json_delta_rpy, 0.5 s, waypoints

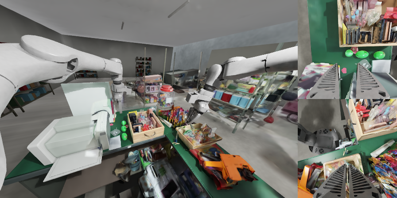R 515 -242 199, 2 21 -98, 99 15 5, 5. L 657 276 179, 11 5 -99, -92 -38 -13, 57. Base. Camera 52 24 566, 91 2 -41, 4 -100 4

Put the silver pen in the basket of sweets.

{"right": {"position": {"x": 51.1, "y": -48.8, "z": -26.8}, "rotation": {"roll": -30.0, "pitch": -3.0, "yaw": 7.9}, "grip": 0.00}, "left": {"position": {"x": 4.6, "y": -2.4, "z": 5.3}, "rotation": {"roll": 0.3, "pitch": -0.9, "yaw": -0.7}, "grip": 0.48}, "base": {"forward": 0.0, "left": -0.1, "turn_left": 0.1}}
